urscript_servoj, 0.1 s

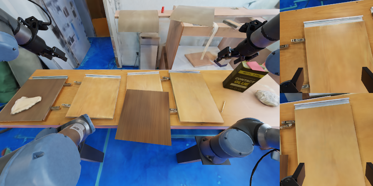R joints -63 -55 -114 -79 79 32, 375 -464 393, 41 -1 -91, -12 -99 -4, 87. L joints -57 -55 -113 -83 74 38, 377 450 403, 43 -6 -90, -15 -99 -1, 83. Camera -113 2 761, 59 1 -81, 1 -100 0
servoj([-1.0928, -0.9565, -1.9914, -1.3852, 1.3738, 0.5534]) # right
rq_move(2) # right
servoj([-0.9880, -0.9547, -1.9635, -1.4497, 1.2889, 0.6622]) # left
rq_move(13) # left

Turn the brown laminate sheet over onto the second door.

servoj([-0.8904, -0.9867, -2.0095, -1.4373, 1.3593, 0.9319]) # right
rq_move(20) # right
servoj([-1.2587, -0.9935, -2.0167, -1.3771, 1.4067, 0.5887]) # left
rq_move(24) # left
